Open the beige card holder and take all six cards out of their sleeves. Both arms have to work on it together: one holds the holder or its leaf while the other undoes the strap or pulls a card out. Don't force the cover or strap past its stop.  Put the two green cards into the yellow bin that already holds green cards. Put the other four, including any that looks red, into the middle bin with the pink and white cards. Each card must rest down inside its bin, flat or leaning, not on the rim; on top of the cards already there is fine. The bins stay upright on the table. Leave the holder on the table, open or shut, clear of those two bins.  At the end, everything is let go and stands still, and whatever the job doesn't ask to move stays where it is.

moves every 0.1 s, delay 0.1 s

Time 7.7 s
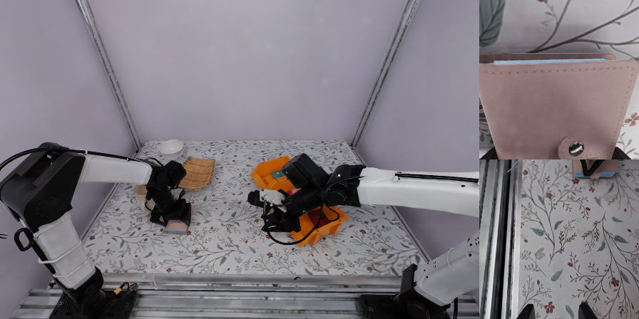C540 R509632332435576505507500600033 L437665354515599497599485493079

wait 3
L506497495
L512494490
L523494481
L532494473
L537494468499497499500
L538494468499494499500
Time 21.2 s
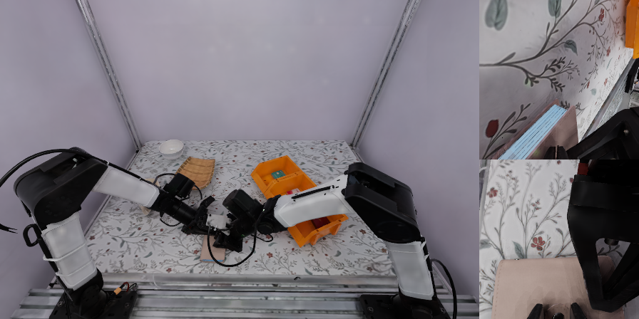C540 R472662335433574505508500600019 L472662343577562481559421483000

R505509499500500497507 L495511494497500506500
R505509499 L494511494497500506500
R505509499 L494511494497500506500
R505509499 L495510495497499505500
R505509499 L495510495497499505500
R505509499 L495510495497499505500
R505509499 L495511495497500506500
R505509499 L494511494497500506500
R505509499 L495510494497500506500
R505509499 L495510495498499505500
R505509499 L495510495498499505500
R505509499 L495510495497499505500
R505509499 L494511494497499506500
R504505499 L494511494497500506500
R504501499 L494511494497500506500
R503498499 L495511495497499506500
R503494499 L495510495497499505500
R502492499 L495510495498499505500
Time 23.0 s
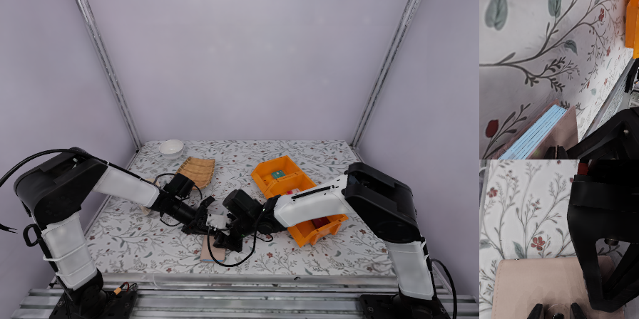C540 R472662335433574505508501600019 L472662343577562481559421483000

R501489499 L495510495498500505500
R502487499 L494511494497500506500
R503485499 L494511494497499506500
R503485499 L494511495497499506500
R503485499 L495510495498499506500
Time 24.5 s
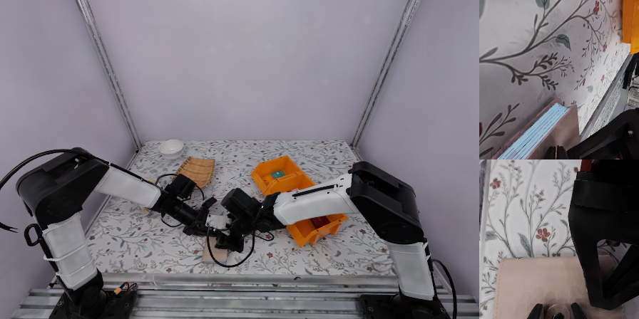C540 R474661333438578504509502600019 L474661342577560479558420482000

R495491502502500504500 L490511500498497506500
R495491502502500504500 L490511500498497506500
R495491502502500504500 L491511499498498506500
R495492502501500503500 L491511499498498506500
R495493502501500503500 L491511499498498506500
R495494502501500503500 L491511499498497506500
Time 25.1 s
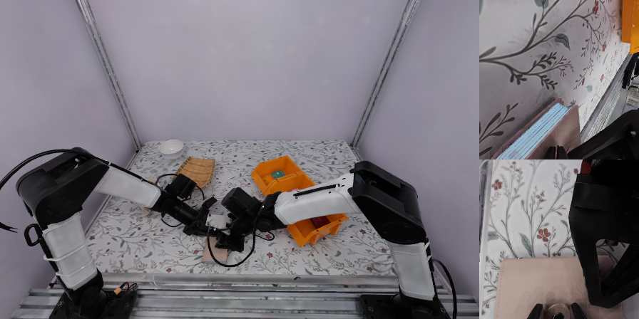C540 R474660333437578504509502600019 L474661342577560479557420483000

R495494502501500503500 L491511499498497506500
R495494502501500503500 L491511499498497506500
R495494502501500503500 L490511500499497506500
R495494502501500503500 L490511500499497506500
R495495502501500503500 L490511500499497506500
R495495502501500503500 L490511499498497506500
R495495502501500503500 L490511500499497506500
R495495502501500503500 L491511499499498506500
R495495502501500503500 L491511499499498506500
R495495502501500503500 L491511499498497507500
R495495502 L490511500498497506500
R495495502 L490511500499497506500
R495495502 L490511500499497507500
R495495502 L491511499499497506500
R495495502 L490511500498497506500
R496496502 L490511500499497506500
R496496502 L490511500499497507500
R496496502 L491511499499497507500
R496496502 L490511500499497507500
R496496502 L490511500499497507500
R496496502 L490511500499497507500
R496496502 L490511500499497507500
R496496502501500502515 L490511500499497507500
R496497502501500502515 L490511500499497507500
R498499501501500501511 L492510500499498506500
R513527495496500490500 L493508501499498505500
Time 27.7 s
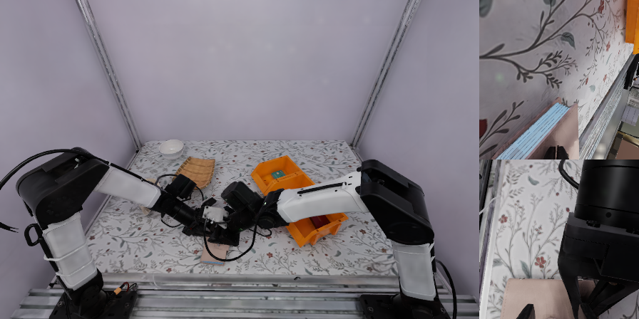C540 R466645337424564510508494599033 L473662342576561479559421484000

R524554490492500481500 L492509501499498505500
R527561488490500479500 L493509501499498505500
R534553487491500479500 L492509501499498505500
R539538487492500482500 L493509500499498505500
R544520487494500486500 L492509501499498505500
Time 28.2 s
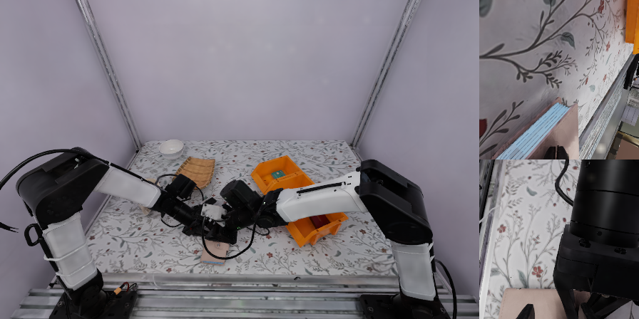C540 R469653336429569508508497600033 L473662342576561479559421484000

R542506488496500490500 L493509500499498505500
R538494489497499493500 L492509501499498505500
R531488490498499495500 L493509500499498505500
R525493490497498495500 L493509501500498505500
R525502490497499494500 L493509500500498505500
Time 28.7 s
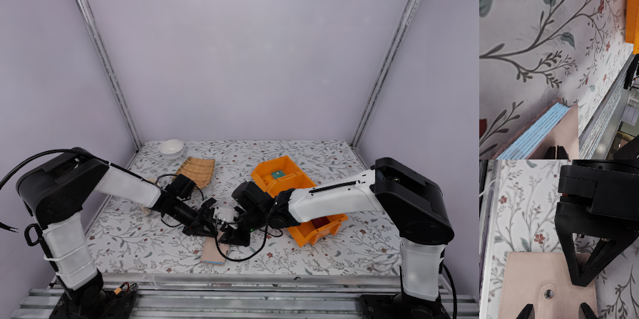C540 R478651335430571508510498600033 L473662342576561479559421484000

R526507489496499493500 L492509501499498505500
R527507489496499492500 L493509501500498505500
R524503490497499494500 L493509501500498505500
R523500491498499495500 L493509500499498505500
R523502490497498494500 L492509501499498505500
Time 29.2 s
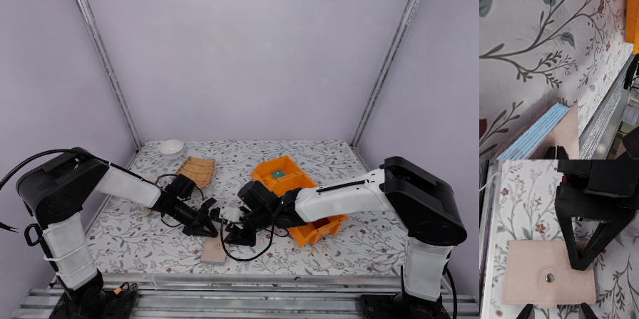C540 R482652334431572508510498600033 L473662342576561479559421484000

R519503491497498494500 L492509501499498505500
R516503492497499495500 L493509501500498505500
R515504491497499494500 L493509500500498505500
R515505490497499494500 L493509500500498505500
R514504490497499494500 L493509501500498505500
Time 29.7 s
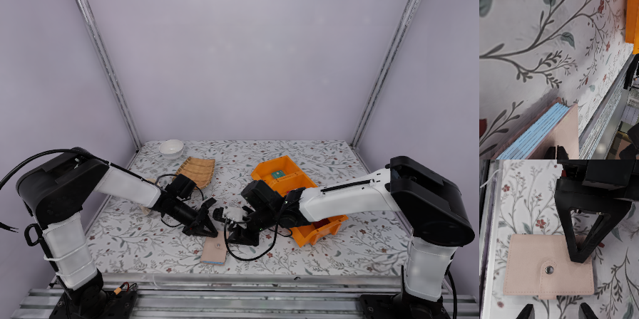C540 R484651335431572508509498600033 L473662342576561479559421484000

R514504490497499494500 L492509501500498505500
R513504491497499495500 L492509501499498505500
R511505492498499495500 L492509501500498505500
R508507494498499496500 L493509501500498505500
R505506496498499497500 L493509500500498505500
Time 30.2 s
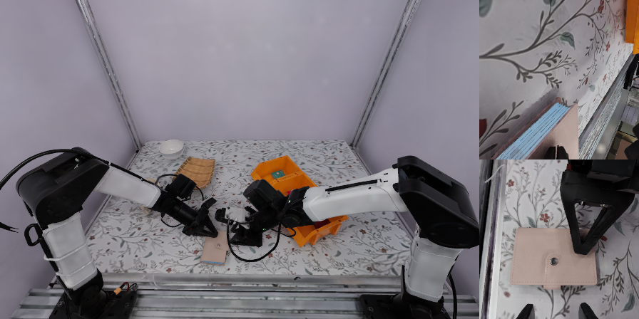C540 R487651333434575506509500600033 L473662342576561479559421484000

R502504498 L492509501500498505500
L492509501500498505500
L493509501500498505500
L493509501500498505500
L492509501500498505500
L492509501499498505500
L493509501500498505500
L493509501500498505500
L493509500500498505500
L492509501500498505500
L492509501500498505500
L496504500500499505500
L500499500500501505500
R490504502501501500500 L500495500500501505500
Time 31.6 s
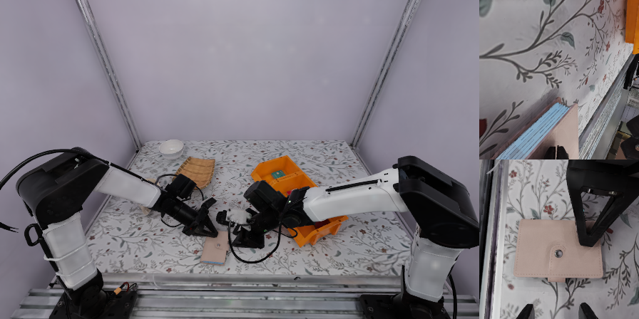C540 R487652332435576504508501600033 L473662342576561478559421484000

R482509502 L500491500500501504500
R472515504500502500500 L501492497
R464516505501504500500 L501493495
R468513505501504501500 L501496495
R475509505501505502500 L501500495
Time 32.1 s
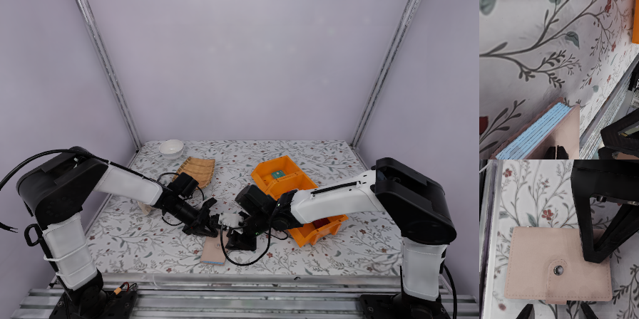C540 R480658332436577504507501600033 L473662342573565478563424485000

R484507506501505502500 L500503494
R488507507501505501500 L498506492
R489508506501504501500 L496510491
R490508505501504501500 L495513489
R492506504501503501500 L495512489
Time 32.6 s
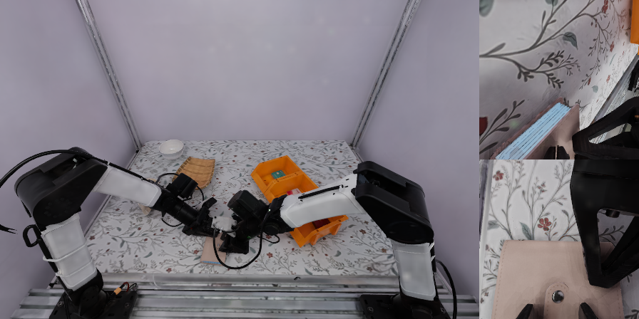C540 R477662333435576505508501600033 L473662342575563479561422483000

R494506503501503500500 L495512490
R496506502500503499500 L496511491498501503500
R497506502500503499500 L496511491498501503500
R497506502500503499495 L495512490498501504500
R497506502500503499495 L495512490498501504500
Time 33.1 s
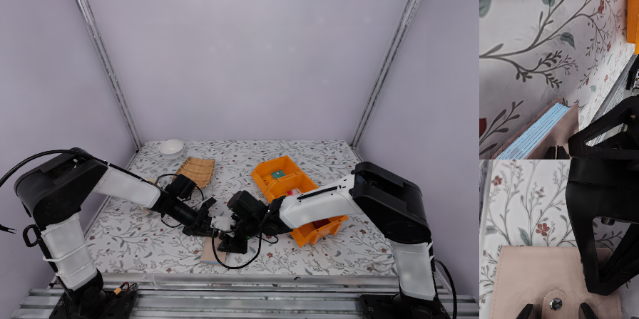C540 R476662333434575505508500600032 L473662341576562480559422482000

R498506501500503499492 L495512490498500504500
R499505501500502498492 L495512490498501504500
R501505500500502498492 L495512490498501504500
R503505501500501498492 L495512490498501504500
R504505501500501498492 L495512490497501504500
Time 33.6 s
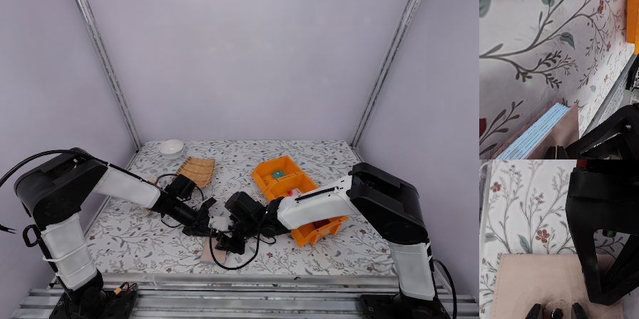C540 R474662333433574506510501600020 L473662341576562480559421482000

R504505502500501498492 L495512490497501504500
R504505502500501498492 L495512489497501504500
R504505502500501498495 L495512490497500504500
R504505502500501498506 L495512490497501504500
R503503502 L495512490498501504500
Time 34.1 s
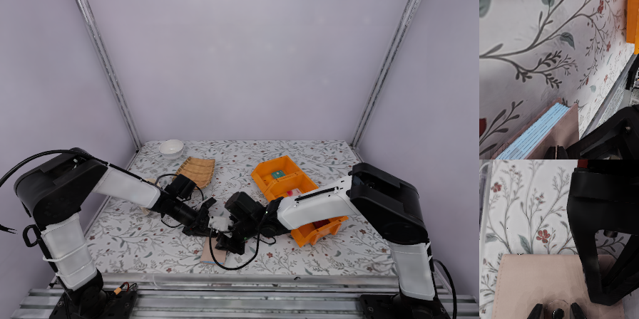C540 R474662333433574506510501600019 L473662341576562480559421482000

R502500502 L495512490498501504500
R501497502 L495512490497500504500
R501493502 L495512490497500504500
R501490502 L495512490497501504500
R501487502 L495512490498501504500
R501487502 L495512490498501504500
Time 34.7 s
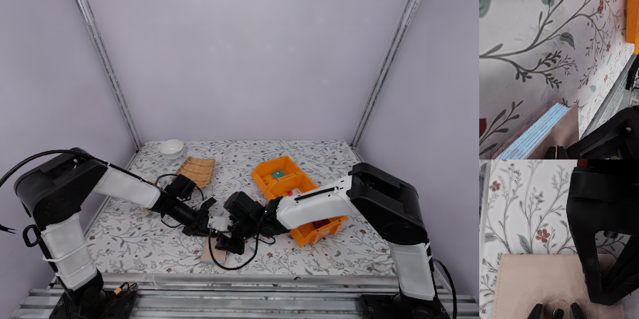C540 R474662333435576506510501599019 L473662341576562480559421482000

R502484502 L495512490497501504500
R503481501 L495512490497501504500
R502481500 L495512490497501504500
R504479500 L495512490497501504500
R505476499 L495512490497501504500
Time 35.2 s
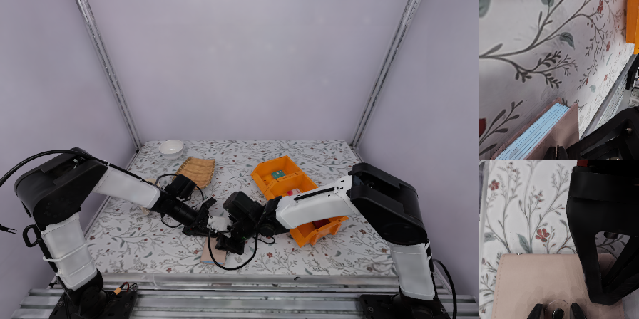C540 R474662333436576507511500599019 L473662341576562480559421482000

R505476500 L495512490498500504500
R505477499 L495512490498500504500
R505477498 L495512490497500504500
R504477498 L495512490498501504500
R504477499 L495512490498501504500
R505477498 L495512490497501505500
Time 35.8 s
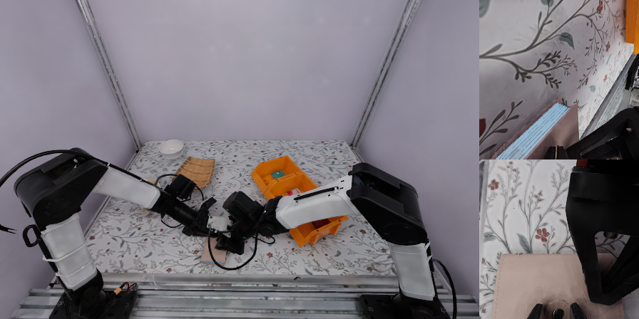C540 R474662333436576507511500599019 L473662341576561480559421482000

R504477499 L494513490497501505500
R503478499 L493513490497500505500
R499479501501499504500 L491513492497499506500
R497482502501500504500 L489514494497498507500
R495486503502500504500 L490514496497498507500
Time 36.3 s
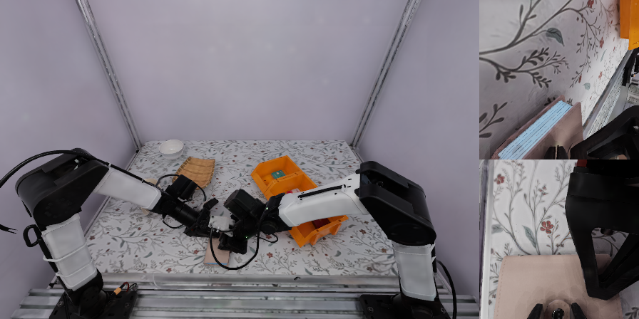C540 R477659332438578505510501599019 L475661340577559478556420480000

R494489504502500504500 L489514496498498507500
R494490504502500504500 L489514496498498507500
R494491504502500504500 L489514496498498507500
R493492504502500504500 L490514496498498507500
R493493504502500504500 L489514496498498507500
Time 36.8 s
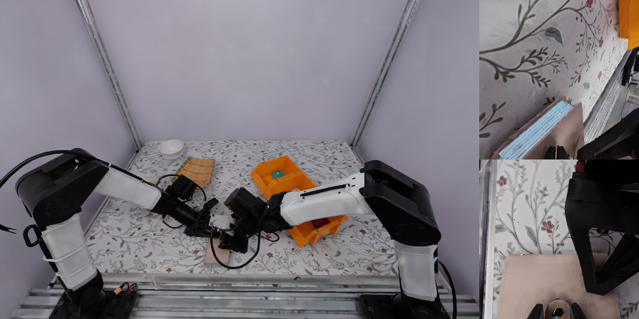C540 R477658332438579506511501599019 L475661340577559478556420480000

R493493504502500504500 L489514496498498507500
R493493504502500504500 L489514496498498507500
R493494504501500504500 L489514496498498507500
R493494504501500504500 L489514496498498507500
R493494504502500504500 L490514496498498507500
R493494504502500504500 L489514496498498507500
R493494504502500504500 L489514496498498507500
R493494503502500504500 L489514496498498507500
R494494503501500504500 L489514496498498507500
R494494503502500504500 L490514496498498507500
R494494503502500504500 L489514496498498507500
R494495503502500504500 L489514496498498507500
R494495503502500504500 L489514496498498507500
R494495503502500503500 L489514496498498507500
R494495503502500503500 L490514496498498507500
R498497503502500503500 L493511497498498507500
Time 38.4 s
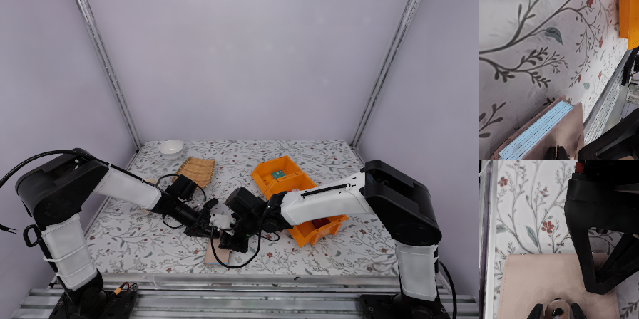C540 R477658332438578505510502599019 L475661340577559478556420480000

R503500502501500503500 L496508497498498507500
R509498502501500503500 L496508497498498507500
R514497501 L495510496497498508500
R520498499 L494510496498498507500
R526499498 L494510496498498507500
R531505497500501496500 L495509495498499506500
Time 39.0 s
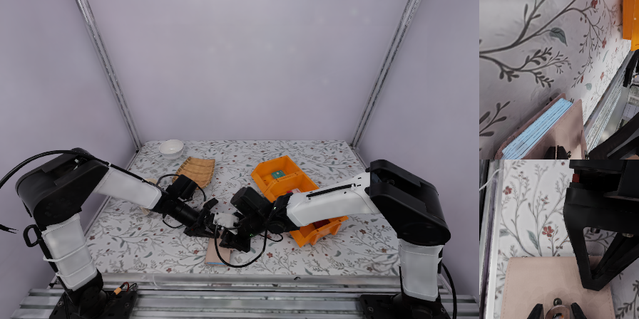C540 R477649335427568510512497599015 L474662339576561477558421483000

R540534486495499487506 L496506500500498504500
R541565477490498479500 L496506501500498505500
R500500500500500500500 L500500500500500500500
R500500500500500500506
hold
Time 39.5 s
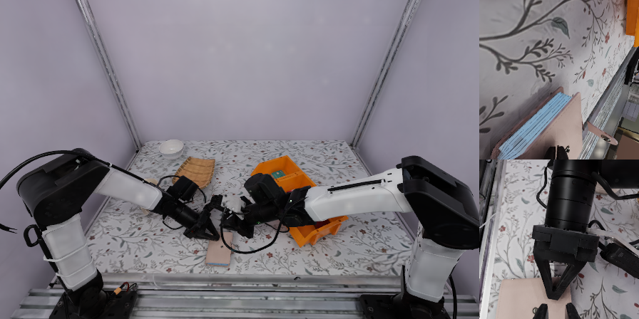C540 R476634340417553518515490598011 L475662339576561476558421483000

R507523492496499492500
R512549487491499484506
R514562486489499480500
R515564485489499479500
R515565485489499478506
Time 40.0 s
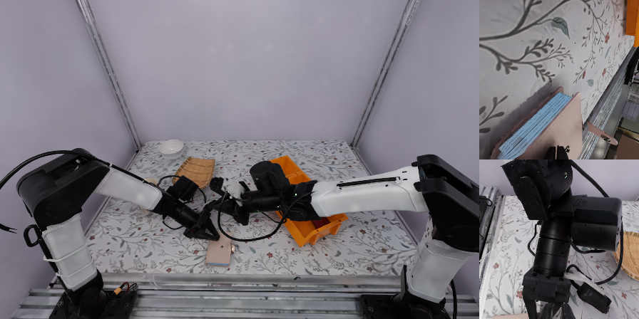C540 R474623342412542522517485597006 L475662339576561476558421483000

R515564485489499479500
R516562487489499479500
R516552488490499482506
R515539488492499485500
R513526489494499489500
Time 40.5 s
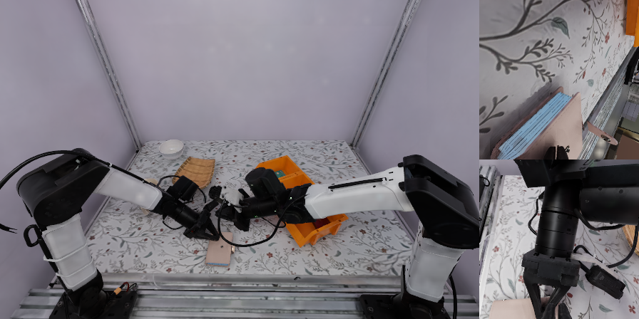C540 R476635341417552519516489598000 L475662339576561476558421483000

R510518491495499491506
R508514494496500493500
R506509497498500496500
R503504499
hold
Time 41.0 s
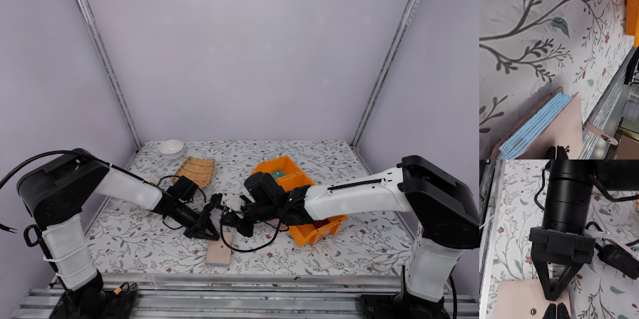C540 R479640339421559516514493599000 L475662339576561476558421483000

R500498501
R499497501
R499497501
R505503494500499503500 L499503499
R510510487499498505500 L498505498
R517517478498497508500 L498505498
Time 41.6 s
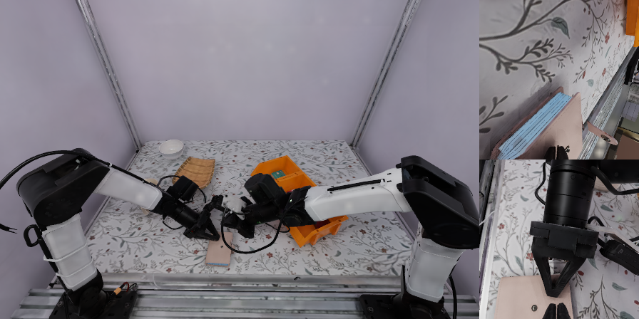C540 R481644337422561515514493599000 L475662339576561476558421483000

R516511473498496513500 L498505498
R511499473498496518500 L498504499
R502496478499496520500 L498505499
R495499483500497521500 L498504499
R492504486500497520500 L498504499
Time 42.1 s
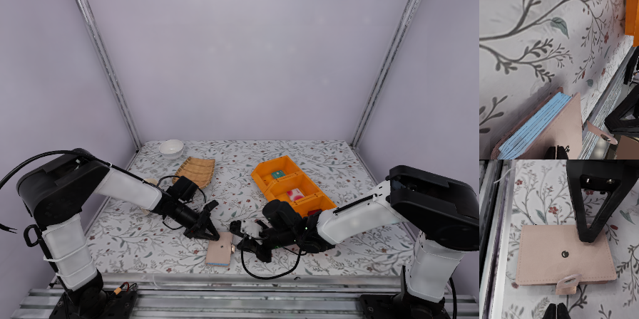C540 R491657327419557510511498599000 L475662339576560476558420482000

R488515491499497515500 L498505499
R485520495499498511500 L498505499
R478507500500499511500 L498505499
R476497501501499510500 L498505499
R476495501500499507500 L498505499
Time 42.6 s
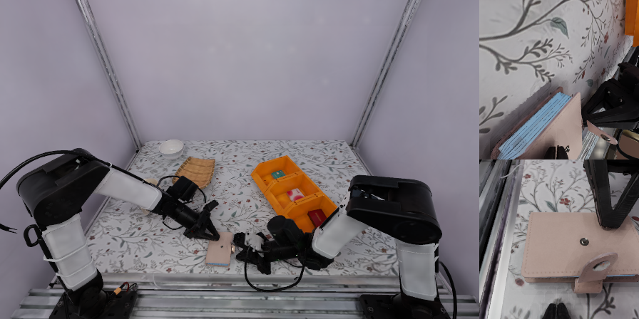C540 R489667325414550509509499600000 L475662339576560476558420482000

R477497502499500504500 L498505499
R481497503499501503500 L496497505
R486497502 L494490510
R491497503 L491479518500499503500
R493497503 L489469524501499504500
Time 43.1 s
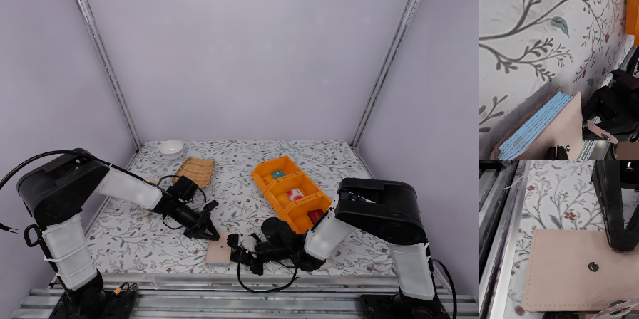C540 R484667324412547507508499600000 L474661339574562475560422483000

R493492503 L490463527503497509500
R492487503 L494458529507496511500
R491483503 L499453528511496512500
R490478503 L502447529513496512500
R487473504 L504443530514496511500
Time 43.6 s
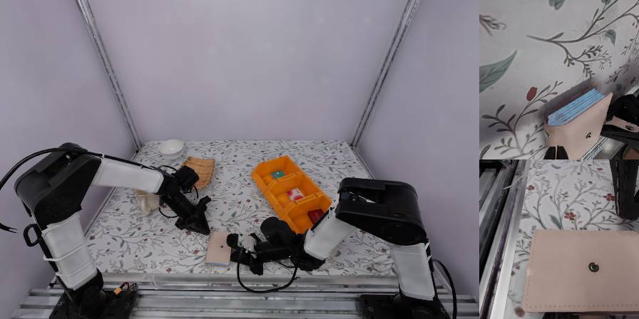C540 R484667324413549507508499600000 L465659344554581477582443490000

R483467506499501503500 L506442529514495511500
R478463511500501504500 L506444528513494511500
R474461515500501505500 L505446527513493512500
R471463518500501505500 L505448526512493511500
R469465519500501505500 L505452525511493511500
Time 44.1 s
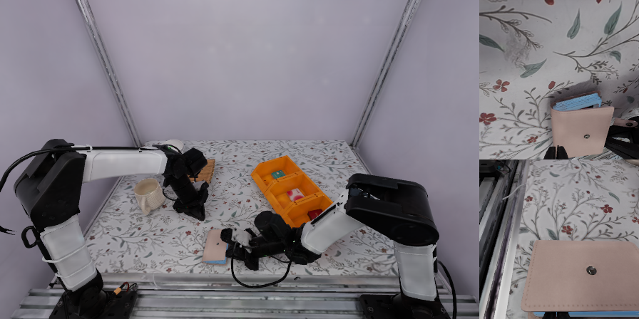C540 R479661326414550507508500600000 L462647351529595488595470488000

R466470518500501504500 L506461522509493508500
R464476516500501503500 L507466519508494506500
R463488514 L510471515507495499500
R464501512 L515473514507496494500
R467511510498501499500 L518475513507497490500
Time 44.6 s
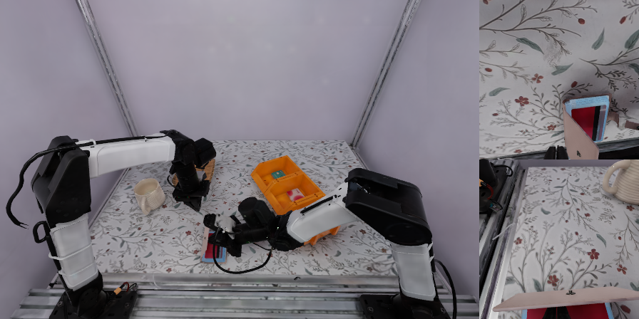C540 R466653332411546508508498600000 L457643354509599491599490492000

R468513506 L522475514507498487500
R477507502 L525474515507499486500
R485500502 L527474516508499485500
R500486501 L525477514507499486500
R510475503499502502500 L519484509505499488500
